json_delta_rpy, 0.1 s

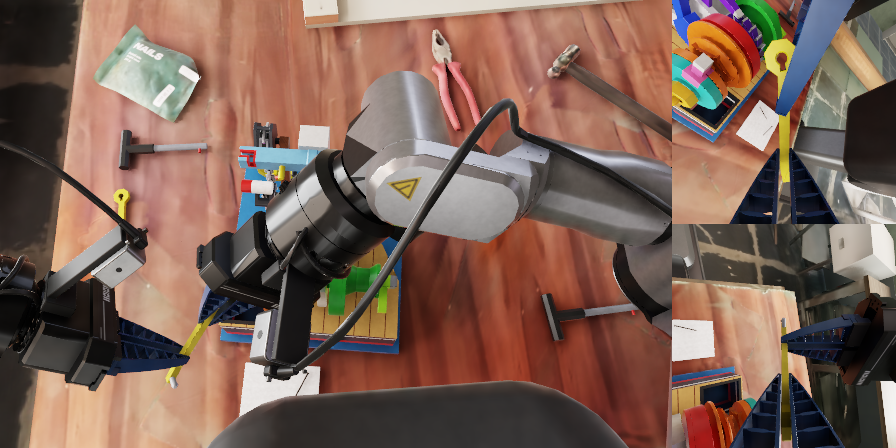R 262 113 225, -27 67 -70, 15 74 65, 7. L 227 155 199, -16 -75 -64, -77 -31 56, 9. Camera 134 -7 775, 37 -3 -93, -7 -100 0

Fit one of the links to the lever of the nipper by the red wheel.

{"right": {"position": {"x": -0.6, "y": 0.4, "z": 0.2}, "grip": 0.00}, "left": {"position": {"x": -0.4, "y": -0.5, "z": -0.1}, "rotation": {"roll": -0.3, "pitch": 0.1, "yaw": -0.1}, "grip": 0.21}}
